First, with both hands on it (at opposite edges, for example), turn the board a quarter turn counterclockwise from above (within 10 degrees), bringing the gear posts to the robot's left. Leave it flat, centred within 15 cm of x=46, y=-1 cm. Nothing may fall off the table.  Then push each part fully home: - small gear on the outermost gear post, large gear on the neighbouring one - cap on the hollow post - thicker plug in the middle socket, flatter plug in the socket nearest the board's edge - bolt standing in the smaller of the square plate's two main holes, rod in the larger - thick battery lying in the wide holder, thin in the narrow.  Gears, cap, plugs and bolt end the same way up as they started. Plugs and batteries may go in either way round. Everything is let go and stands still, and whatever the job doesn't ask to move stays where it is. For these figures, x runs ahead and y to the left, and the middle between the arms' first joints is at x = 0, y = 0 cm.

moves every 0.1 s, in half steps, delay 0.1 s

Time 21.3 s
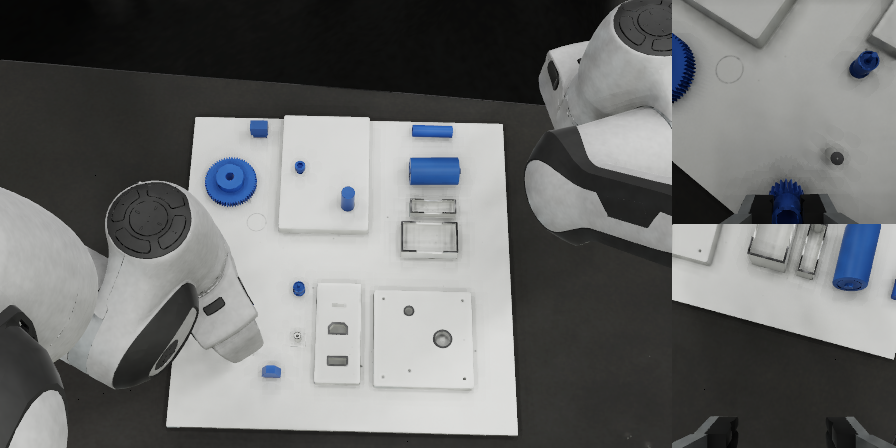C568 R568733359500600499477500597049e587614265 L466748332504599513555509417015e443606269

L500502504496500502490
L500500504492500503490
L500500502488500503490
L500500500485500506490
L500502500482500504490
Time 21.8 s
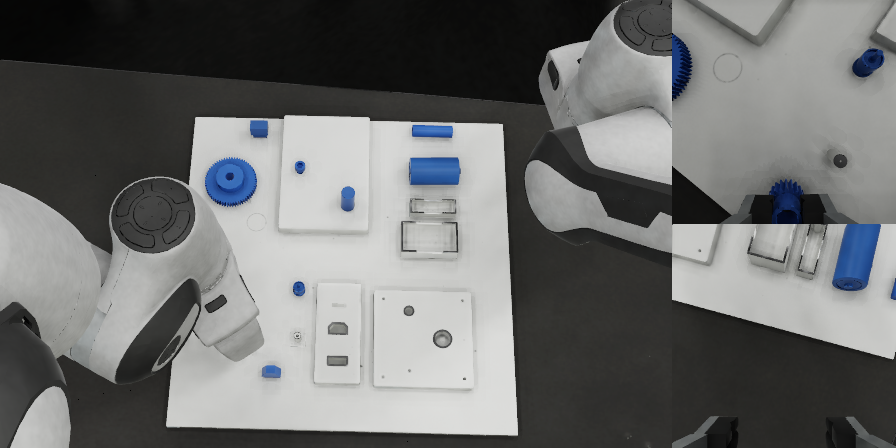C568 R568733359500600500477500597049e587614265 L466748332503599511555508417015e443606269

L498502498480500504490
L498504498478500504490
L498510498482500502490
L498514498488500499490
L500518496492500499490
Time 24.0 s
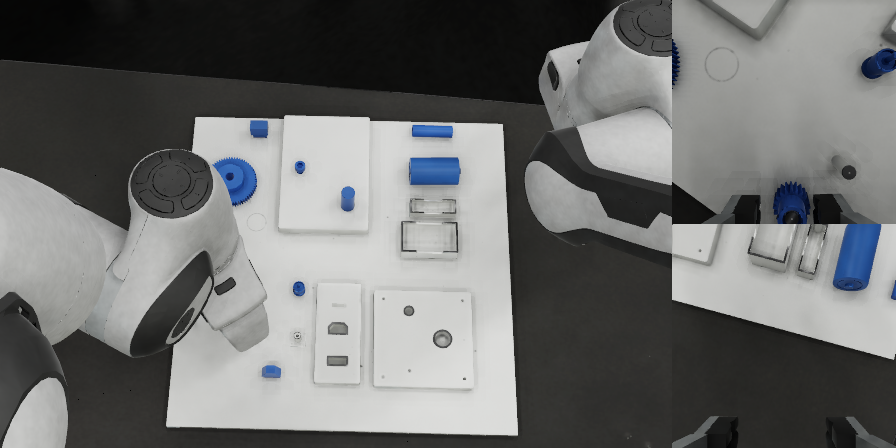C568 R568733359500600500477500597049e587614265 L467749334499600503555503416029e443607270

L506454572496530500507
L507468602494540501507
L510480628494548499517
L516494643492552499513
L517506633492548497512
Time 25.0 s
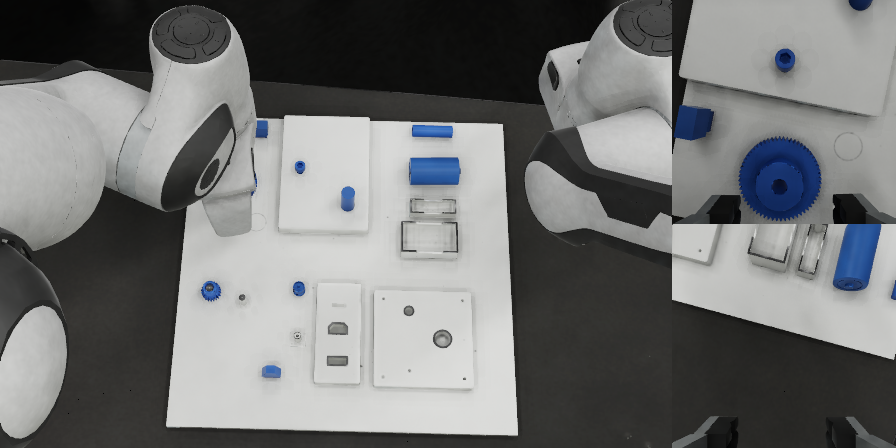C568 R568733359500600500477500597049e587614265 L470745366500600501517501401050e439619281

L503514508496506500500
L503500506
L500492504
L500488504
L500488502
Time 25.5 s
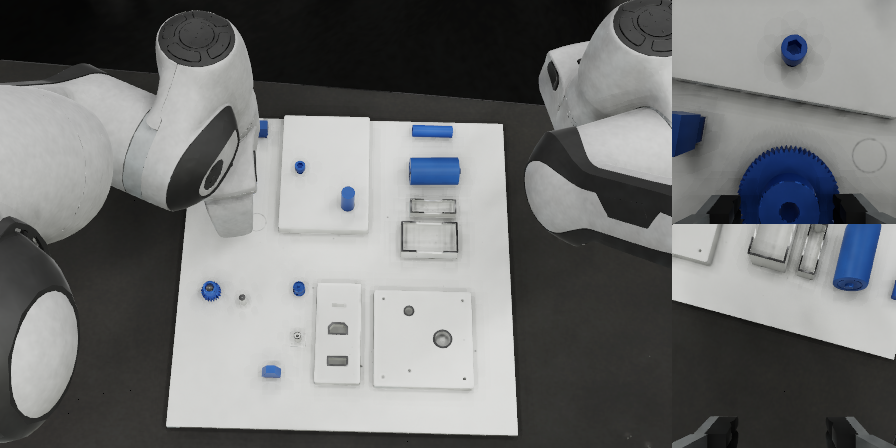C568 R568733359500600500477500597049e587614265 L471749367500600500515500401050e439623284

L500488500
L500492498
L498494496
L498496496
L498496496
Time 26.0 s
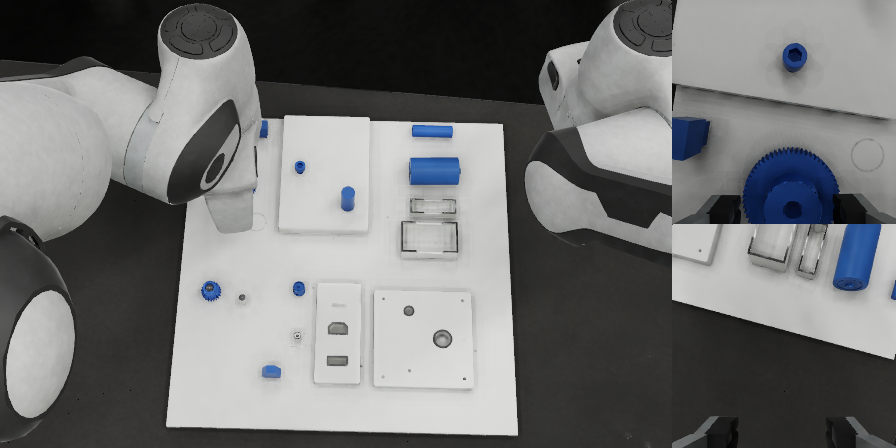C568 R568733359500600500477500597049e587614265 L471748368500600500514500401050e439623284

L498496496
L500496496
L500496496
L500496496
L500496496
L500498496
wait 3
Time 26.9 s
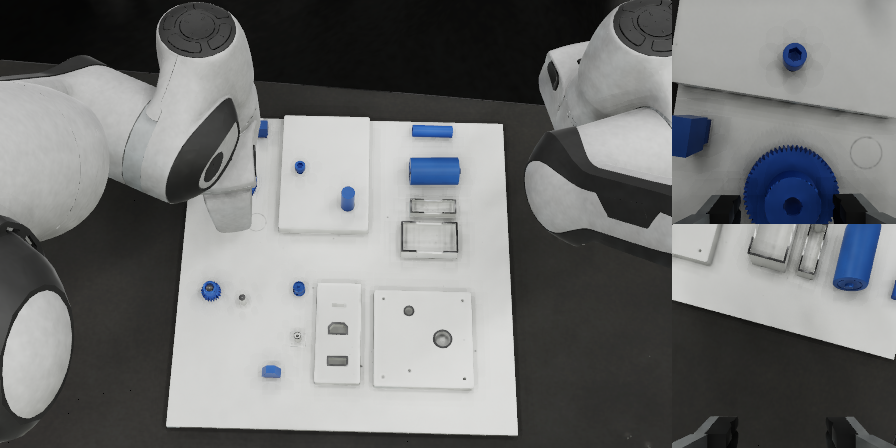C568 R568733359500600500477500597049e587614265 L471748368500600499514499401050e438622284

hold
hold
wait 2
L500506500
L498512500
L498518498
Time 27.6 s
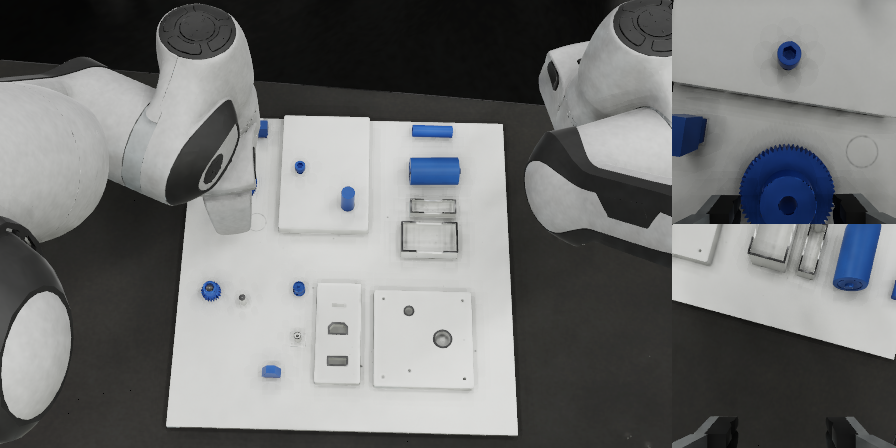C568 R568733359500600500477500597049e587614265 L471748367500600499514499401050e438622283

L498522500
L498520502
L499518506
L499516508
L499516510
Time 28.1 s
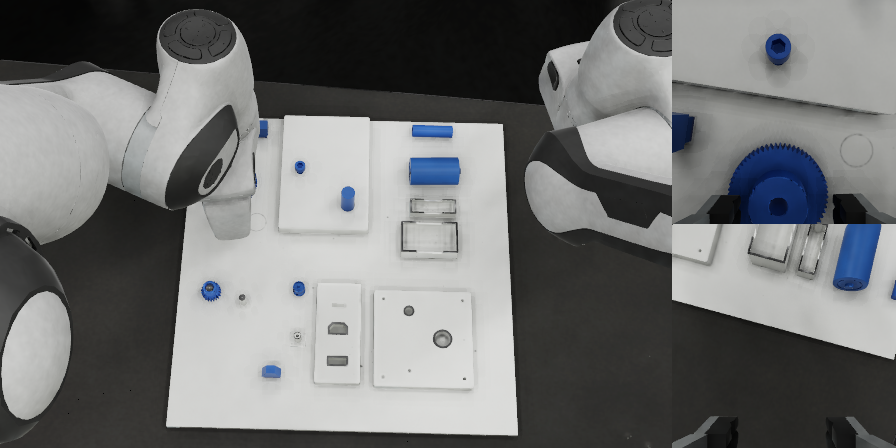C568 R568733359500600500477500597049e587614265 L470749366499600498513498401050e438622284

L499516510
L499516510
L501514510
L503512508
L505508508
L505504508
L503500508
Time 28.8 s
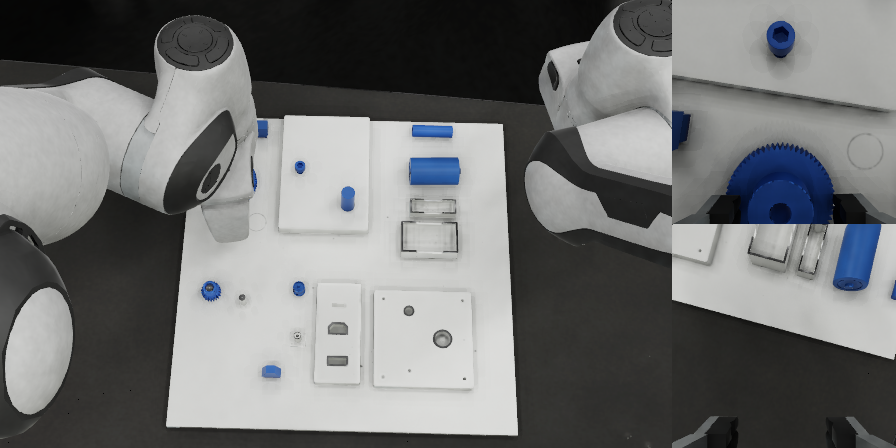C568 R568733359500600500477500597049e587614265 L470751366500600499513499401050e438623284

L503498506
L502498504
hold
hold
hold
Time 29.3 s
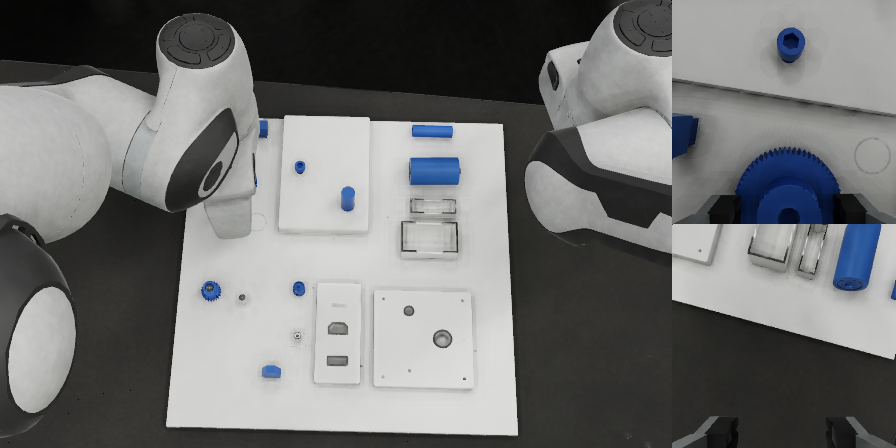C568 R568733359500600500477500597049e587614265 L471750367500600500514500401050e438624284

hold
hold
L498500498500500500473
L500500498500500500473
L500500498500500500485
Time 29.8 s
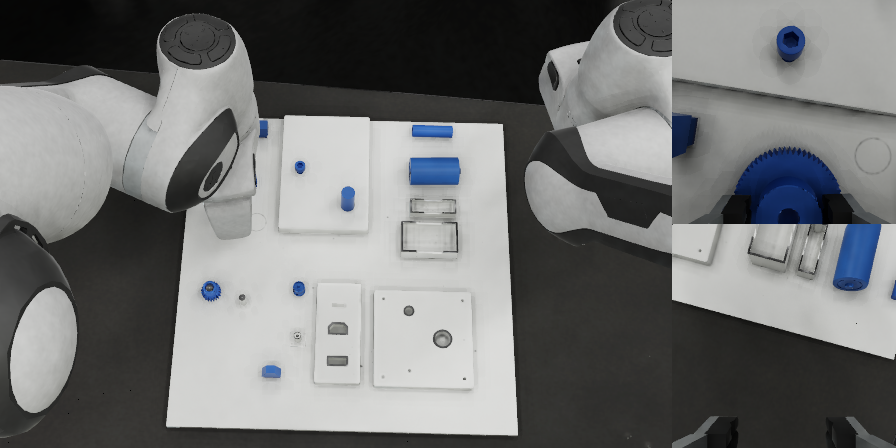C568 R568733359500600500477500597049e587614265 L470751367500600500514500401036e439624284

L500500498500500500492
L500500498500500500492
L500500498500500500492
L500490498
L500482498
L502456486
L503432472502500500490
L508420431504500498490
L510416390506500497490
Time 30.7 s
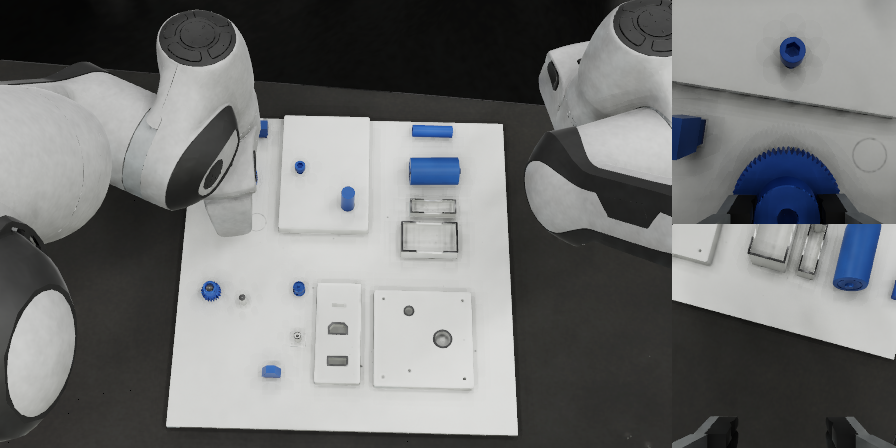C568 R568733359500600500477500597049e587614265 L471748367500600501514501401033e439621283

L511432348508498495490
L510450320509498495490
L507466314511498495490
L504474320512500497490
L500480357510500497490
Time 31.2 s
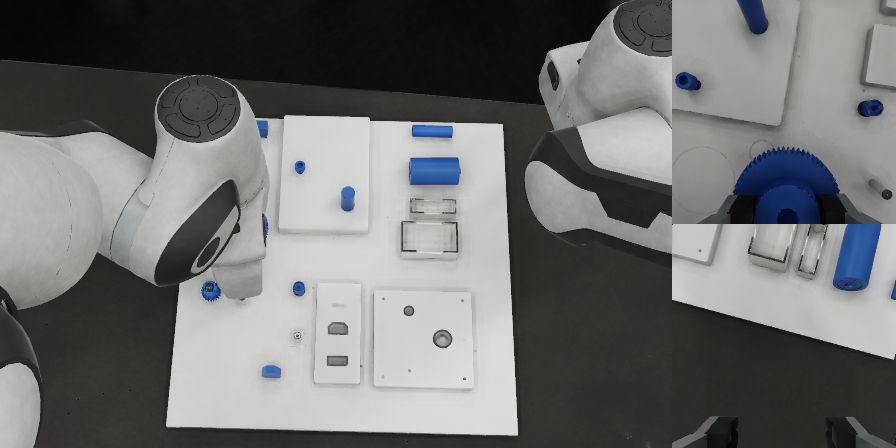C568 R568733359500600500477500597049e587614265 L475741345503600505514505401033e440608272

L496482392508500499490
L491498435506498499490
L488516463
L490524481
L493526489
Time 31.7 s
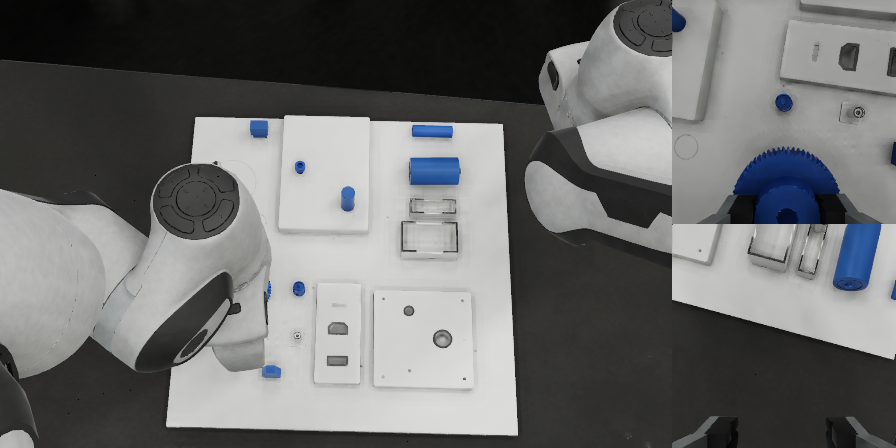C568 R568733359500600500477500597049e587614265 L476742329503600508514508401033e442603265

L497520494
L500514496
L500506498
hold
hold
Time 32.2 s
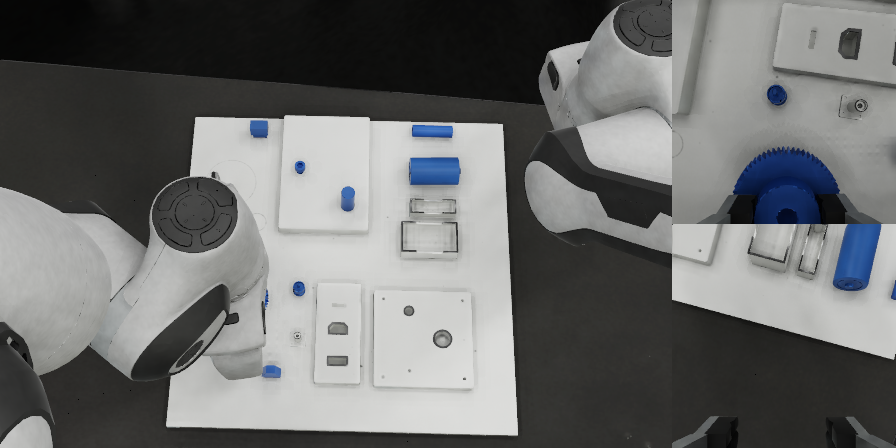C568 R568733359500600500477500597049e587614265 L475745328503600508515508401033e443604267

hold
hold
L500508496
L500514496
L500518496
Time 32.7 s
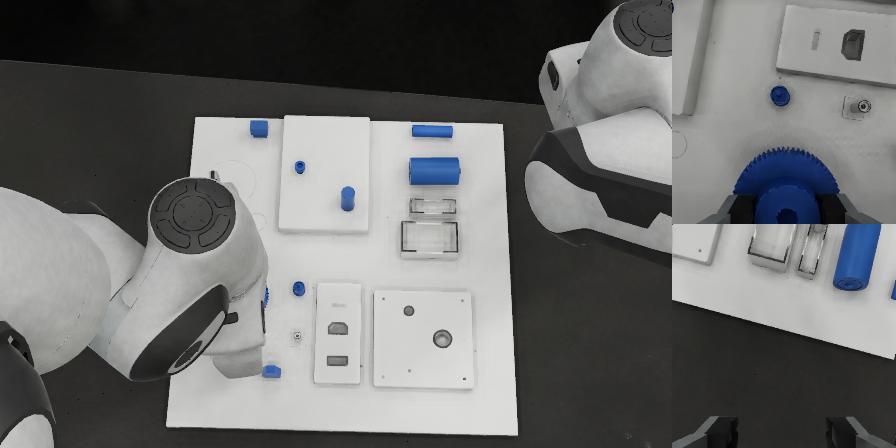C568 R568733359500600500477500597049e587614265 L475745329503599510515509401033e443604267

L502520498
L502516504
L503514506
L503512506
L503510508
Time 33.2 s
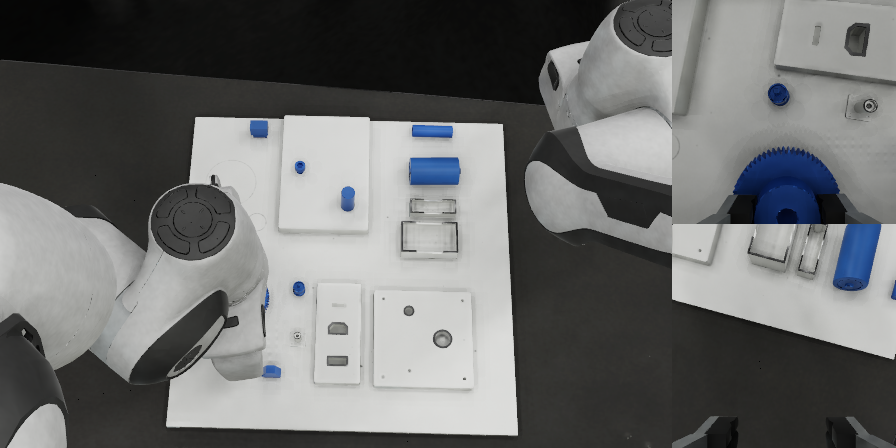C568 R568733359500600500477500597049e587614265 L475747329504599510515509402033e444605268

L503506506
L503504506
L503502506
L503502506
L502502504494500503490
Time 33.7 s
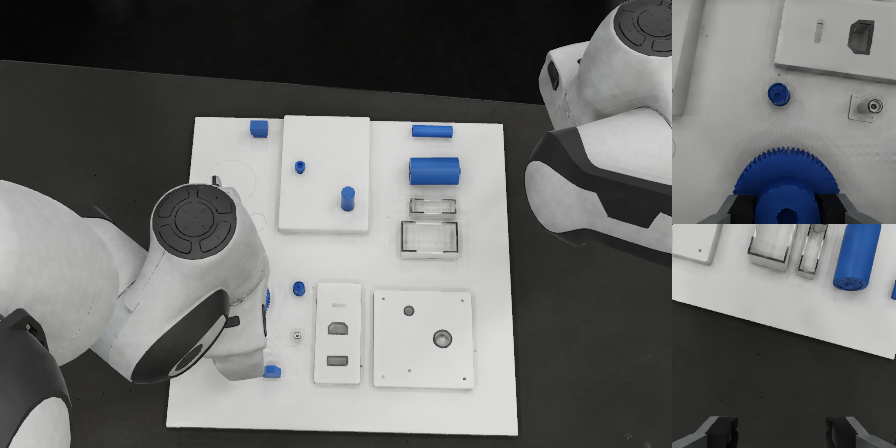C568 R568733359500600500477500597049e587614265 L476748329504599510515509402033e444606269

L500500502491500505490
L500500500489500505490
L500500498487500506490
L500502498486500504490
L500504496484500502490
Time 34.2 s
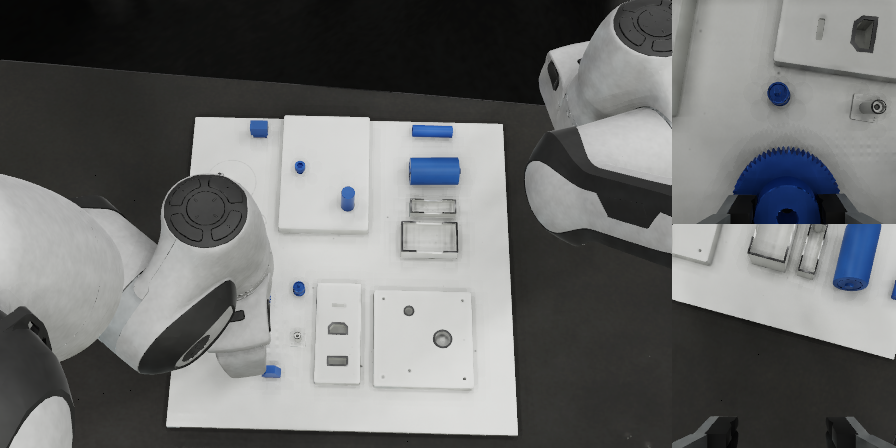C568 R568733359500600500477500597049e587614265 L476749329501600506514506401033e444607269

L498508498488500501490
L498514496490500499490
L498512496494502499490
L498514496494502499490
L498514498
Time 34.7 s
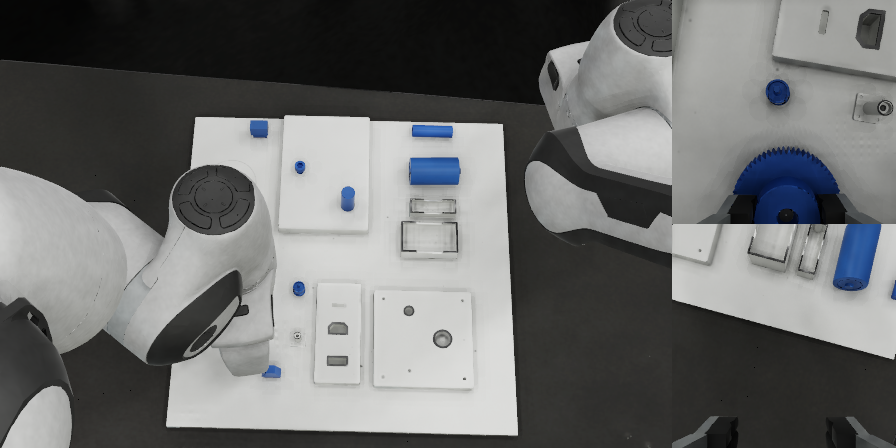C568 R568733359500600500477500597049e587614265 L476750329499600502515502401033e444608271

L498510496
L498510496
L498510496
L498510496
L498510496
L498510496
L498510496
L498510496
L500502498496500498516
L500494500496500498516
L500486500496500498514
L500478498
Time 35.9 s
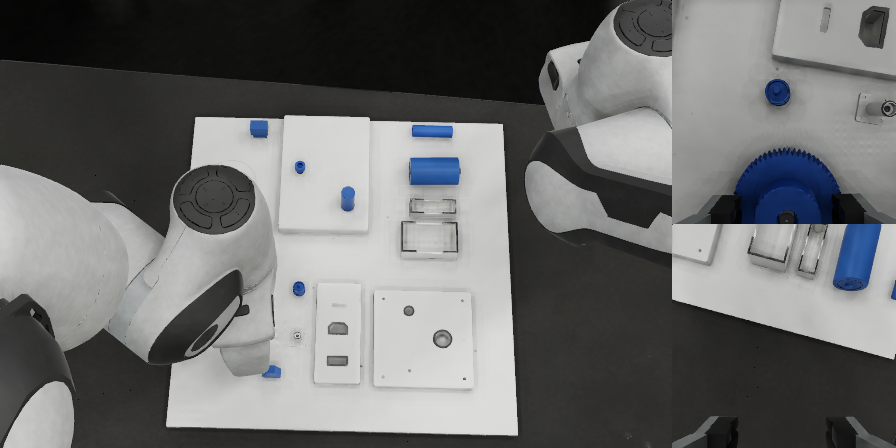C568 R568733359500600500477500597049e587614265 L476751329500600502515502401049e444608271

L502460498496502500500
L504442498496504500500
L525434503496512500500
L543428507498518500500
L562448513498524502486
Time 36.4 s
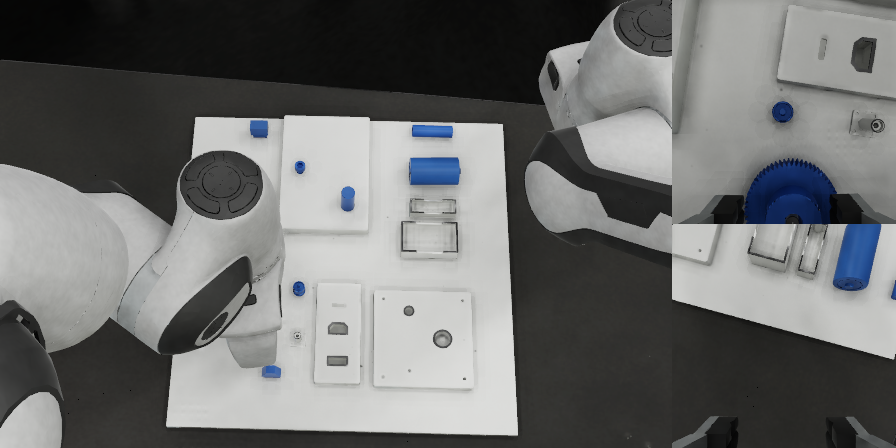C568 R568733359500600500477500597049e587614265 L479747331501600501512501401047e443607270

L576468514498528502486
L562500511496524502495
L547526509496520502507
L525538505496514502500
L508538503496508502500
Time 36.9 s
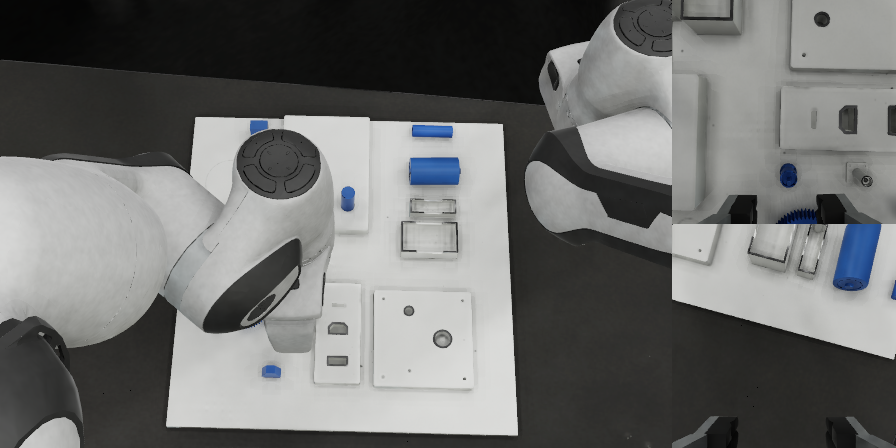C568 R568733359500600500477500597049e587614265 L492743333501600501500501400032e446607270

L498524504
L494510505
L496500504
L496494504
L498494502
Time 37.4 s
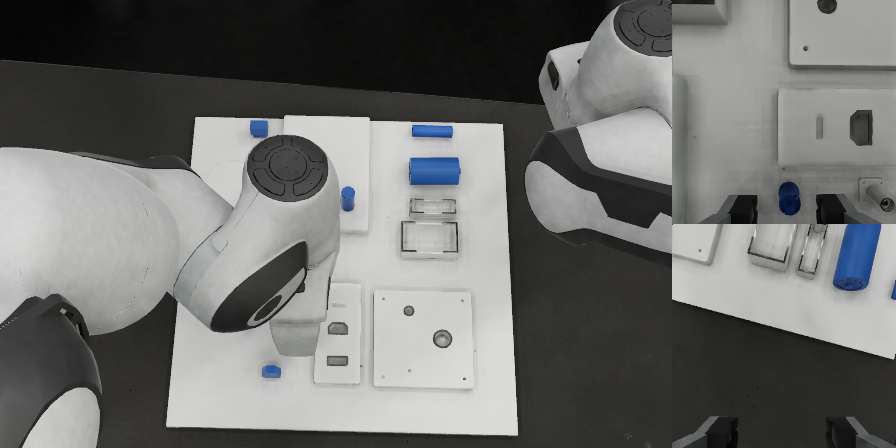C568 R568733359500600500477500597049e587614265 L492748333501600499498499400032e447611273

L498494502
L498494500
L498494498
L496494498
L496494498
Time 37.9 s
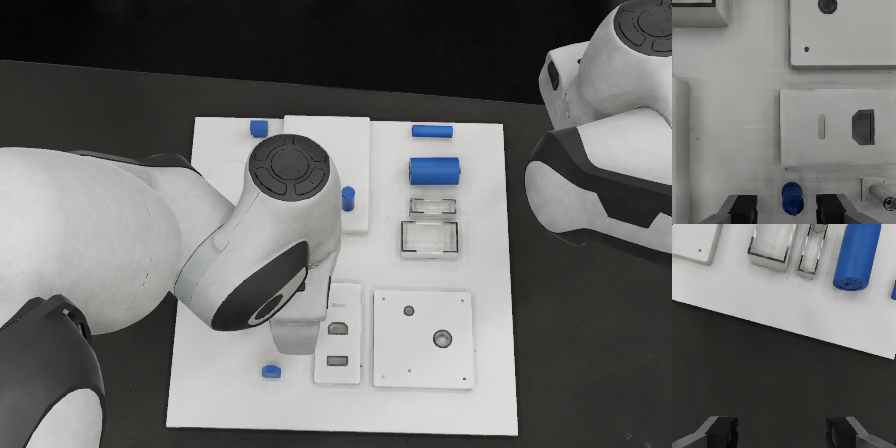C568 R568733359500600500477500597049e587614265 L492748334500600500497500400032e447611273

L496494498
L498494498
L498494498
L498496496
L498498496
L497498494
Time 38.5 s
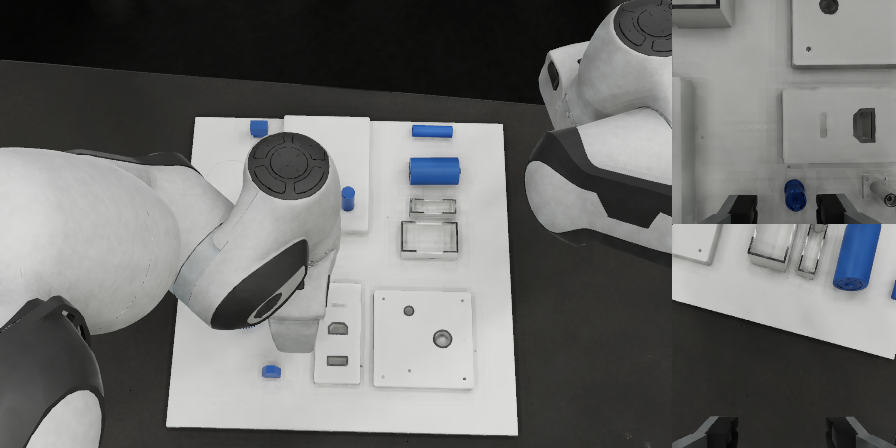C568 R568733359500600500477500597049e587614265 L492747334500600500497500400032e447611273

L497500494
L497500494
L498500496
hold
hold
hold
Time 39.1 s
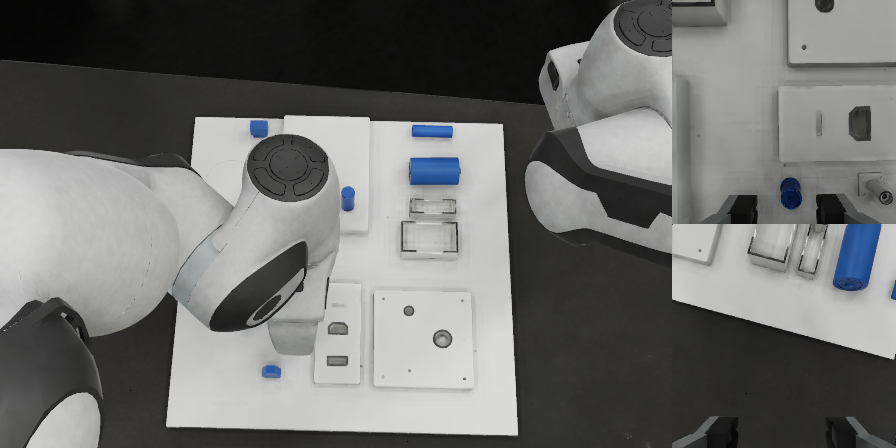C568 R568733359500600500477500597049e587614265 L492747333500600500497500400032e447610273

hold
L500508500
L500514498
L500522498
L500528496
L502532498
L504536500
L508532501
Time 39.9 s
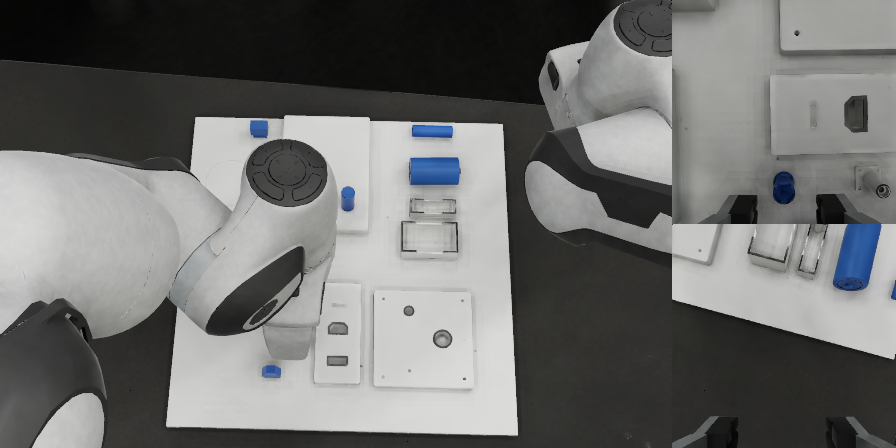C568 R568733359500600500477500597049e587614265 L490749332498600499496499400032e447610273

L511528505
L513522507503498494500
L513520509503498494500
L513518509503496494500
L513518509503496494500
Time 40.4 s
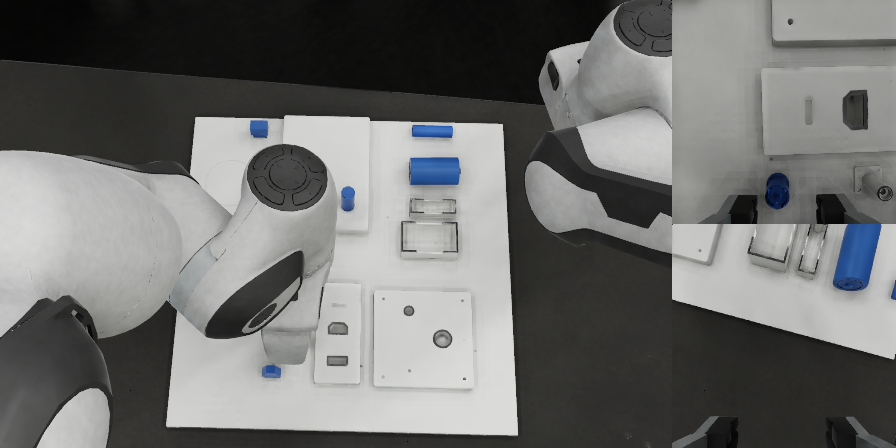C568 R568733359500600500477500597049e587614265 L490750331498600498495498400032e448611273

L511518509504498496500
L507514507
L505508508
L505502506
L503498506
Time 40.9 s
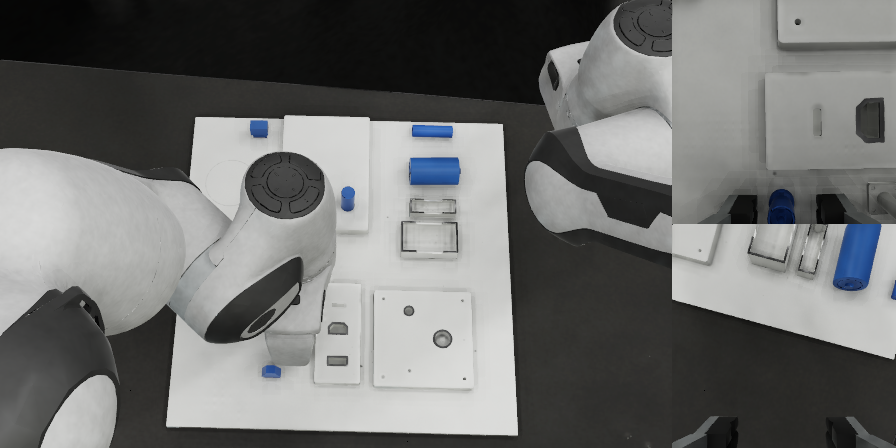C568 R568733359500600500477500597049e587614265 L491753332500600500496500400032e448613275

L500496502
hold
hold
hold
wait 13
L500496500500500500473
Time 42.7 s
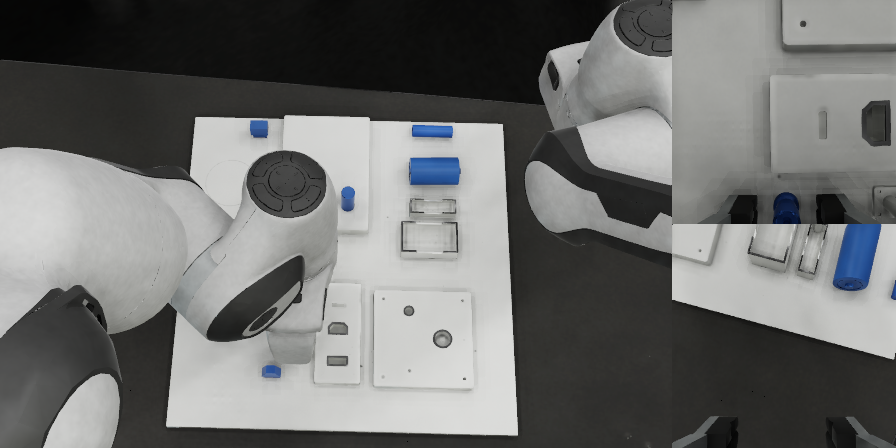C568 R568733359500600500477500597049e587614265 L491753333500600500496500400032e448613275

L500496500500500500473
L500498500500500500489
L500498500498500500493
L500500498498500500493
L500500498498500500493
L500492500
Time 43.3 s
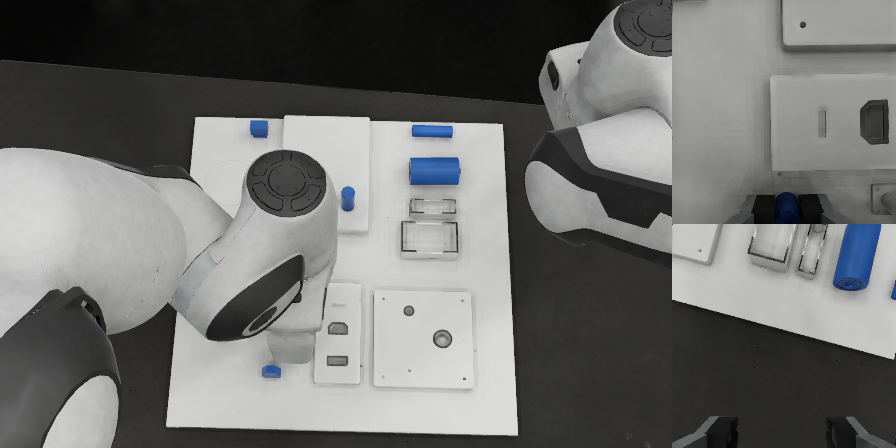C568 R568733359500600500477500597049e587614265 L491753333500600500496500400013e448613275

L500484500
L501462488502500498490
L501444476506500495490
L498438444513498490490
L495436416521498486490
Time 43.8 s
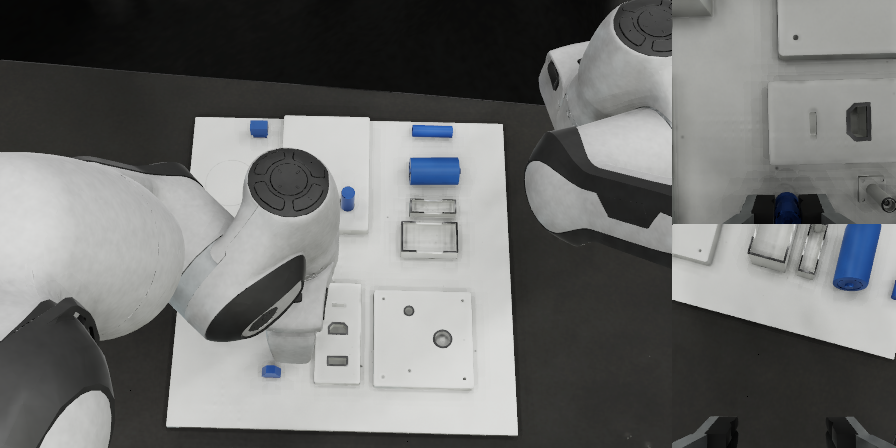C568 R568733359500600500477500597049e587614265 L492749331500600502495502400013e448610272

L494456410522498483490
L492472412521498486490
L495500440515498490490
L498520468509498493490
L503528490505498493490
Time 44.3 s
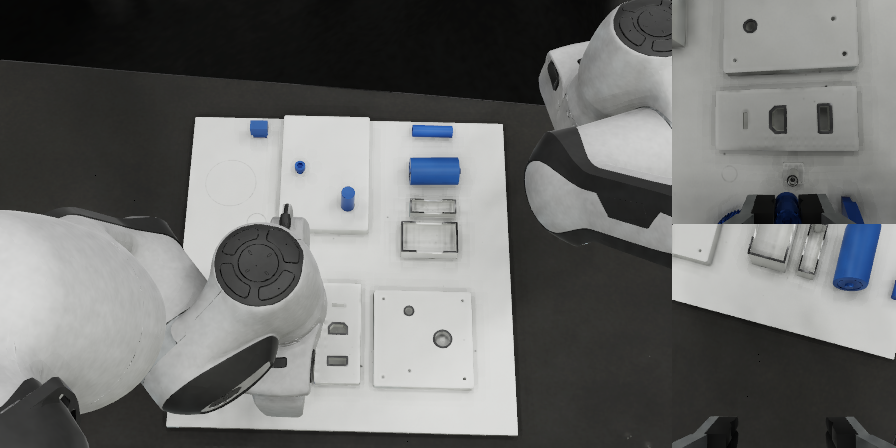C568 R568733359500600500477500597049e587614265 L490743318505599512496512401013e449602262

L506532501503500494490
L507530505503500494490
L507526507503500494490
L509520507
L511516509
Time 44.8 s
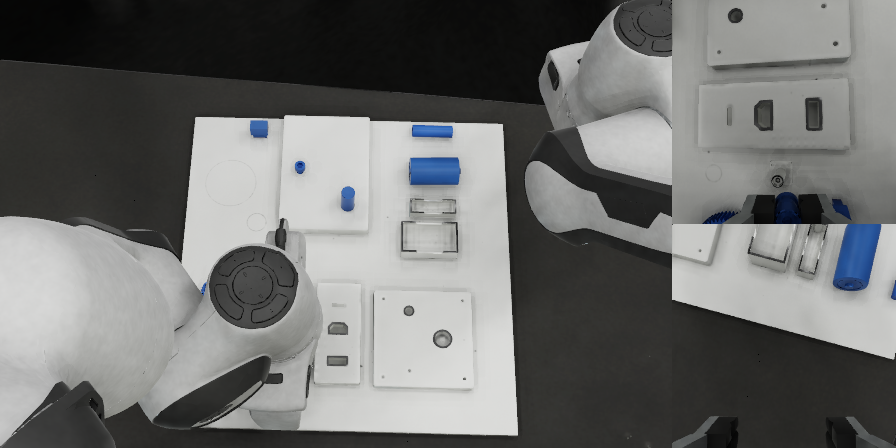C568 R568733359500600500477500597049e587614265 L489745316506599513497513401013e452603263

L511514509
L509514509
L507514507
L507512507
L505508508
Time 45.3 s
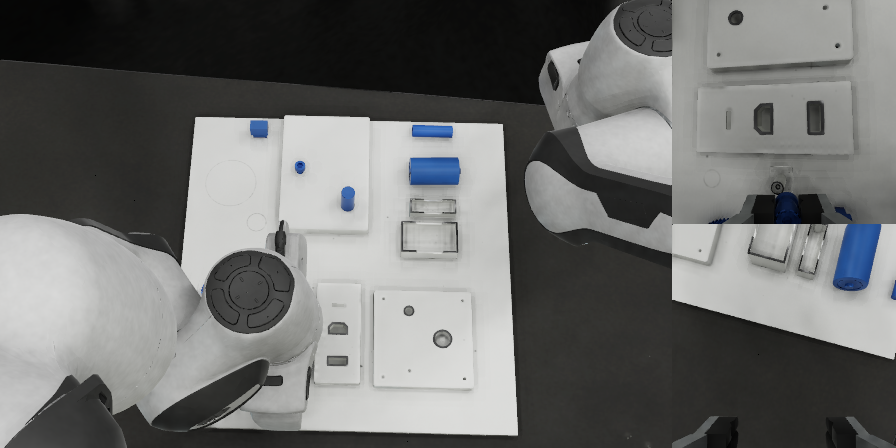C568 R568733359500600500477500597049e587614265 L490747316508599514497514401013e452604264

L505504506
L502500504
hold
hold
hold
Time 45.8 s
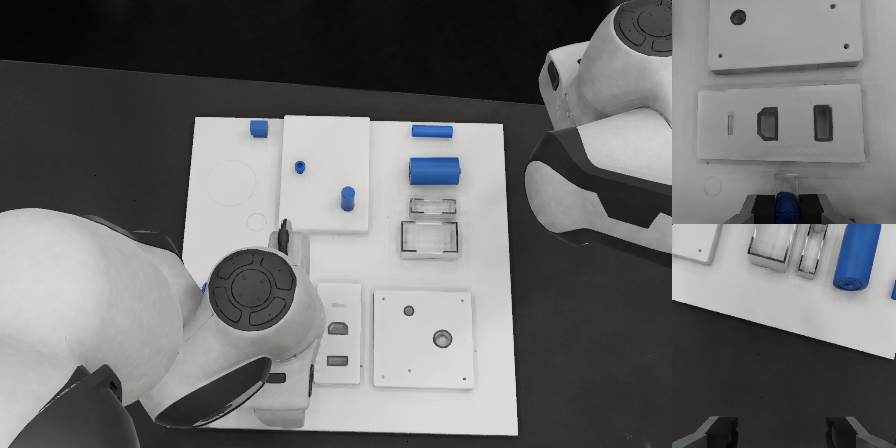C568 R568733359500600500477500597049e587614265 L491748317508599514497514401013e453605265

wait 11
L498502498
L498508498
L498514500
L502518500
L504518504
L509518505
L509516507
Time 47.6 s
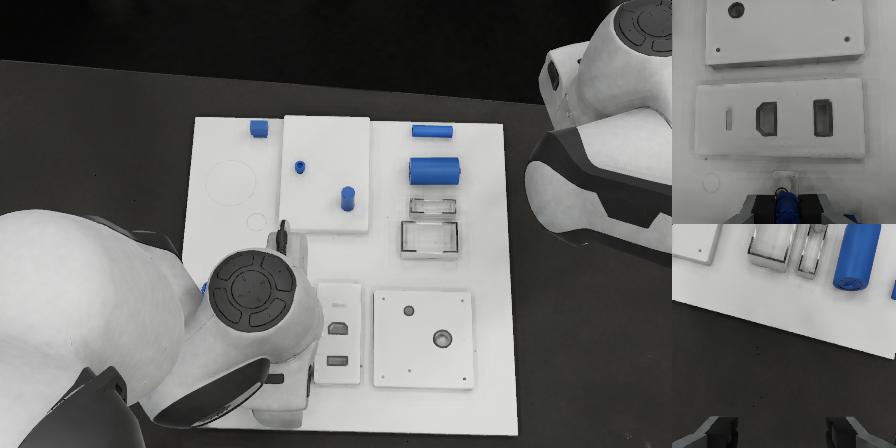C568 R568733359500600500477500597049e587614265 L490748317507599514497514401013e454606265

L509516511
L509516511
L509516511
L509516509498500500490
L509516507496500500490
L507516505490500503490
L504516504487500508490
L500512500483500510490
L500506498483500510490
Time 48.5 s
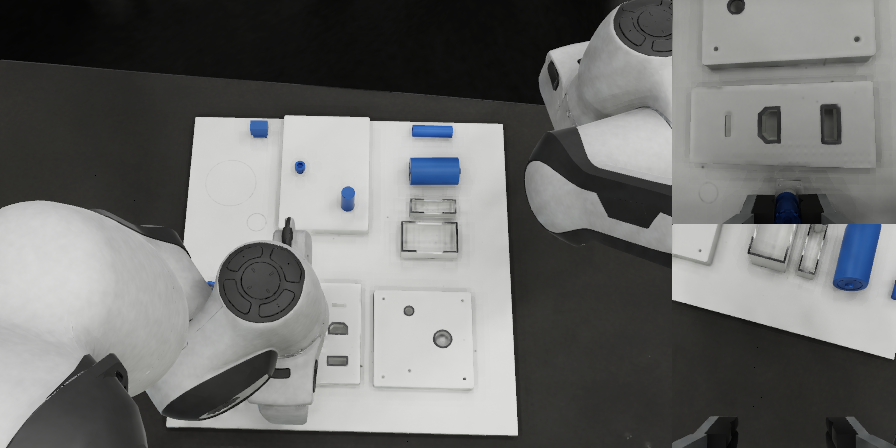C568 R568733359500600500477500597049e587614265 L491750318506599511497512401013e453607267

L498506496481502510490
L498508496479502510490
L498508496483502508490
L498508496488502503490
L498508496492502501490
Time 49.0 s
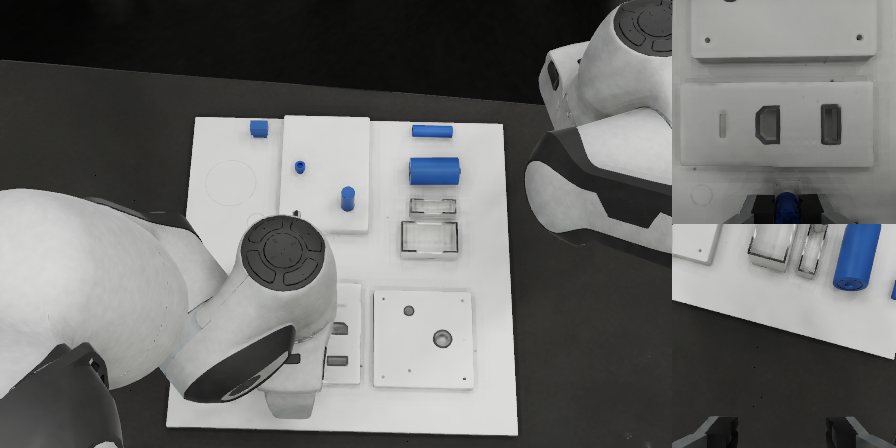C568 R568733359500600500477500597049e587614265 L491750318500600503498503400013e450607268

L498508496494502501490
L498508496494502501490
L498508496494502501490
L498508496494502501490
L498508496494502501490
L498500498496502500518
L500492500500500500518
L500486500500500500517
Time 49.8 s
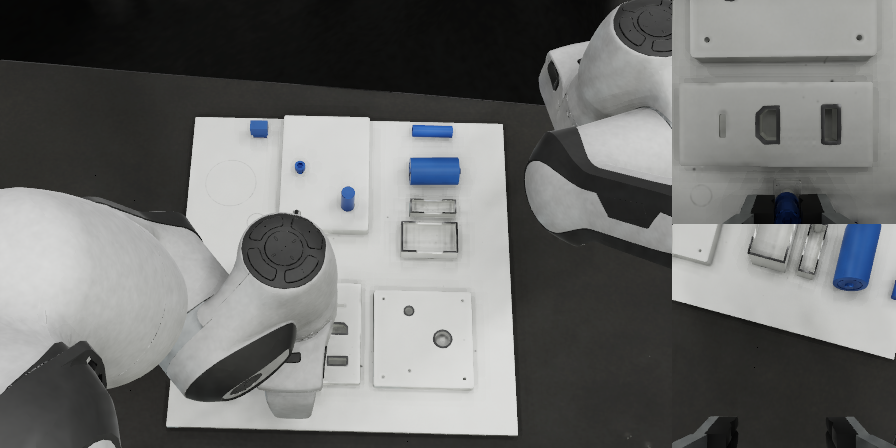C568 R568733359500600500477500597049e587614265 L491750318500600503498503400022e450607268

L500478498
L500456498
L498436496
L489422487
L475416479496504502500
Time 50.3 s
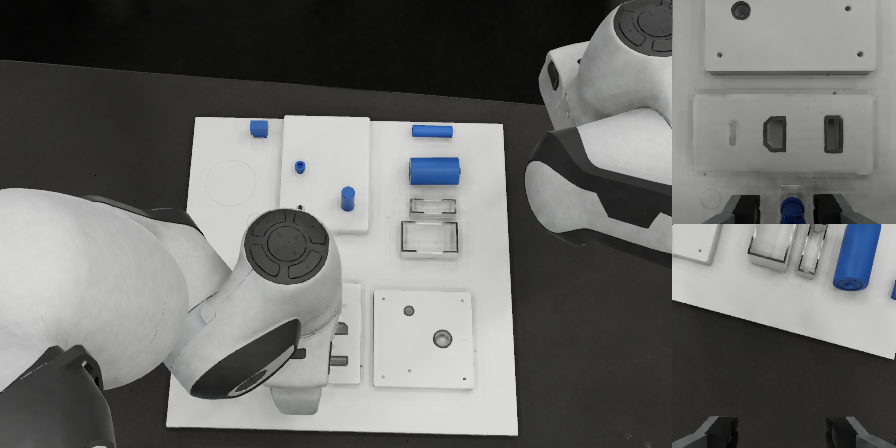C568 R568733359500600500477500597049e587614265 L493747319502600504499504400029e449606267

L454440453494510505500
L438466429492514505500
L437502425492512505500
L446526432492510505500
L463528454496508502500
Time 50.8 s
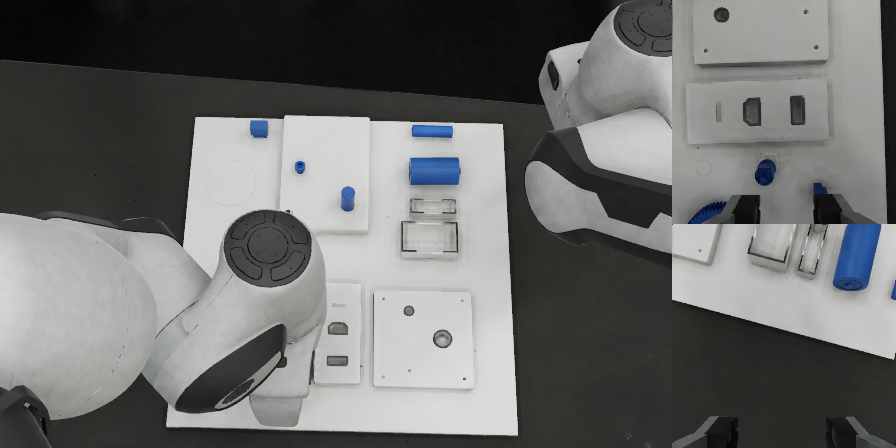C568 R568733359500600500477500597049e587614265 L488743313500600501495501400029e446601261

L477524474500506500500
L488514485
L495506491
L497500490
L495496492
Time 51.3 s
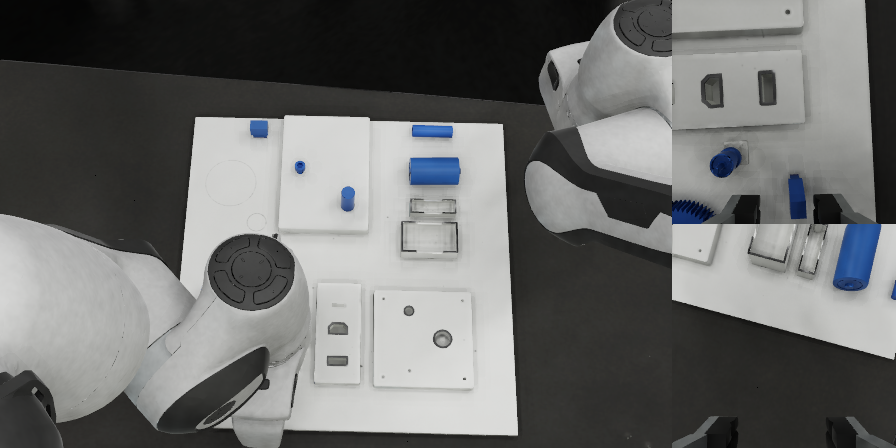C568 R568733359500600500477500597049e587614265 L485747309500600499493499400029e446602263

L495496492
L495496494
L495496492
L495494492
L495494494
L498492496
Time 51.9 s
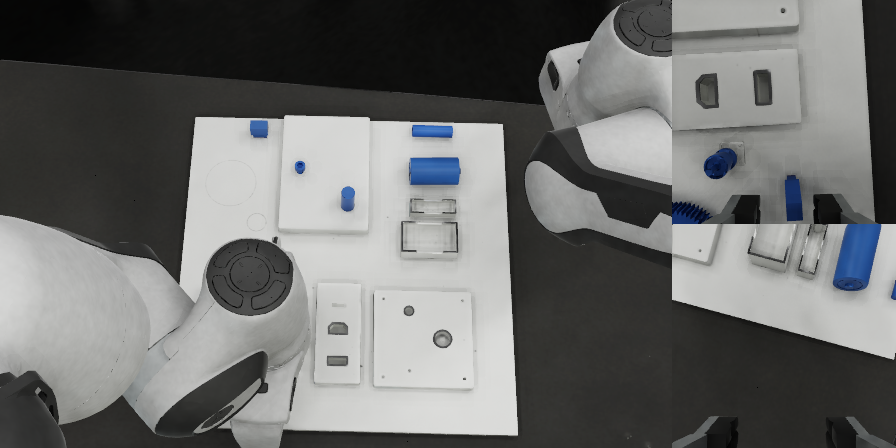C568 R568733359500600500477500597049e587614265 L485747309500600499492499400029e446602263

L498492500
L498492500
L498494500
hold
hold
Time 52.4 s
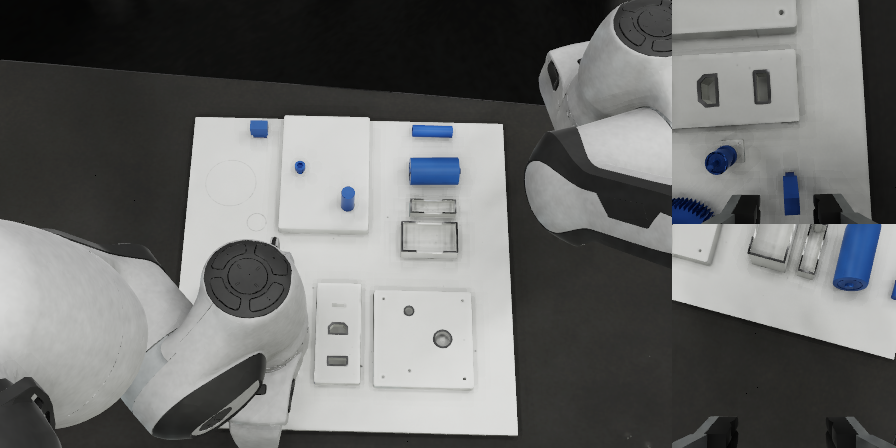C568 R568733359500600500477500597049e587614265 L485746309500600500492500400029e446601262

hold
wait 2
L500510500500496500500
L500516498500490500500
L500524496500492500500
L502530496
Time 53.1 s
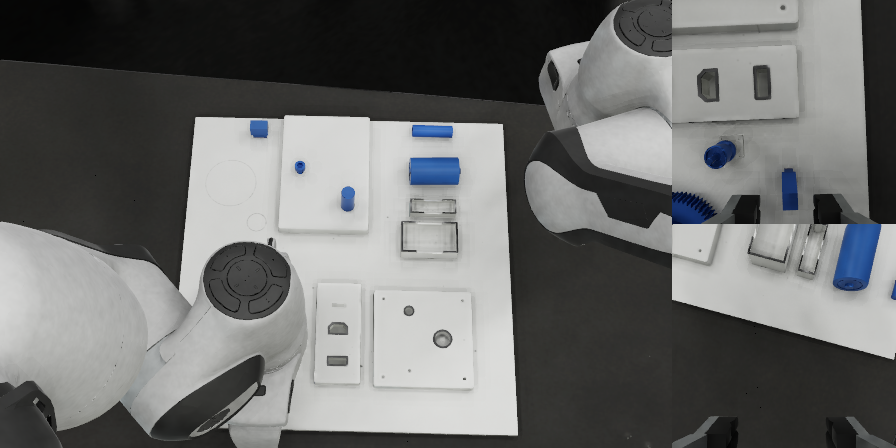C568 R568733359500600500477500597049e587614265 L484746308500600500494500400029e446601262

L504528498
L504526500
L506520501
L506516503
L506514503
